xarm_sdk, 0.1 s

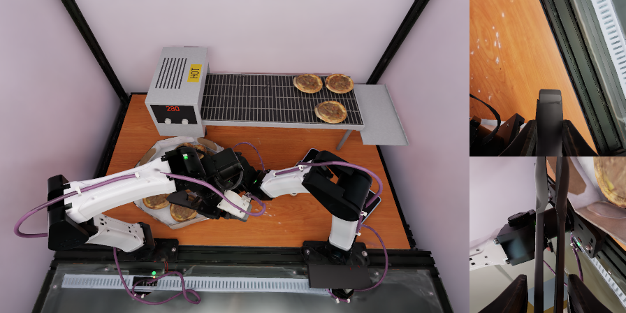R 111 136 126, -41 86 -29, -15 -38 -91, 27. L 73 38 188, -14 -33 -93, -93 37 1, 17. Camera -147 1 851, 52 2 -85, 2 -100 -2
right.set_servo_cartesian([111.4, 135.7, 125.5, -107.9, 16.8, 19.9])
right.set_gripper_position(257)
left.set_servo_cartesian([73.2, 37.9, 188.0, 179.1, -20.9, -111.4])
left.set_gripper_position(162)

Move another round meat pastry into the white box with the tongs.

right.set_servo_cartesian([113.6, 134.6, 127.5, -108.0, 16.8, 19.4])
right.set_gripper_position(246)
left.set_servo_cartesian([75.2, 32.4, 192.2, 180.3, -21.6, -111.9])
left.set_gripper_position(107)
